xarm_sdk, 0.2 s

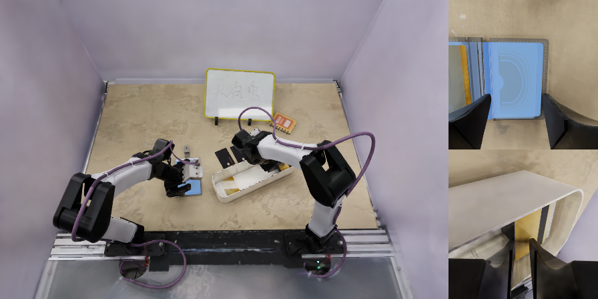R 283 -208 65, 40 -51 -76, 33 -69 64, 18. L 212 159 24, 5 -56 -83, -100 -9 0, 64. Camera -159 13 957, 49 -1 -87, -1 -100 1
right.set_servo_cartesian([283.4, -207.6, 64.6, 139.8, -6.5, 30.7])
right.set_gripper_position(174)
left.set_servo_cartesian([212.3, 158.6, 24.3, 179.7, -34.2, -84.7])
left.set_gripper_position(616)

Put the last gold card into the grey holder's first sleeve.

right.set_servo_cartesian([283.4, -205.0, 64.6, 140.0, -7.1, 31.1])
right.set_gripper_position(128)
left.set_servo_cartesian([212.4, 158.6, 24.3, 179.7, -34.2, -84.8])
left.set_gripper_position(622)
